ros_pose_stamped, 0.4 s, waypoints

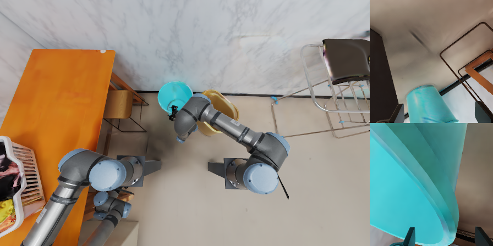R 513 157 323, 44 61 -66, -89 24 -38, 74. L -50 479 372, 74 -13 -65, 47 80 37, 88. Camera 67 1 1514, 27 0 -96, 2 -100 0
right_pose: {position: {x: 0.5125, y: 0.1569, z: 0.3234}, orientation: {x: -0.609, y: 0.676, z: 0.087, w: 0.405}}
right_gripper: {position: 0.0742}
left_pose: {position: {x: -0.0504, y: 0.4791, z: 0.3717}, orientation: {x: 0.306, y: 0.856, z: 0.070, w: 0.410}}
left_gripper: {position: 0.0875}

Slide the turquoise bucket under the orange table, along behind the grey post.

right_pose: {position: {x: 0.5182, y: 0.1623, z: 0.3162}, orientation: {x: -0.610, y: 0.676, z: 0.087, w: 0.404}}
right_gripper: {position: 0.0746}
left_pose: {position: {x: -0.0504, y: 0.4792, z: 0.3715}, orientation: {x: 0.307, y: 0.856, z: 0.070, w: 0.410}}
